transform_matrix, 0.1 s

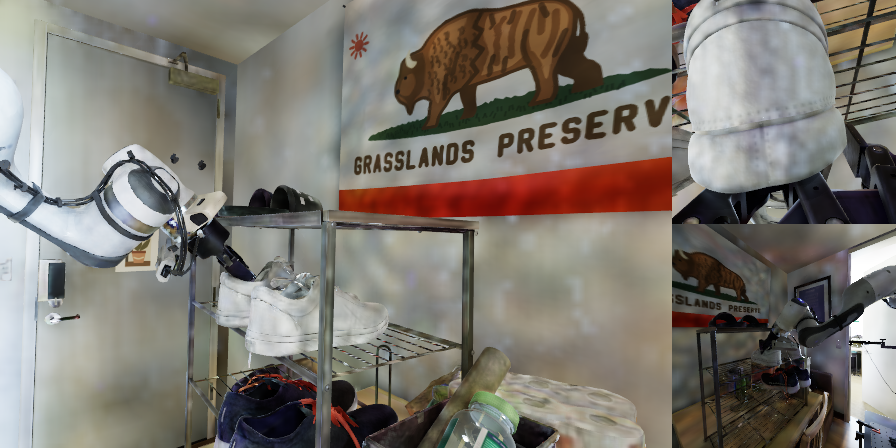R 653 195 489, 73 -9 -68, 27 95 17, 35. Camera 276 -504 605, 64 76 2, 76 -64 3
matrix: -0.630 0.275 0.727 0.653 0.308 0.947 -0.091 0.195 -0.713 0.166 -0.681 0.489; gripper: 0.035

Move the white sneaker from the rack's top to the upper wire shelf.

matrix: -0.626 0.274 0.730 0.636 0.309 0.947 -0.090 0.197 -0.716 0.169 -0.678 0.507
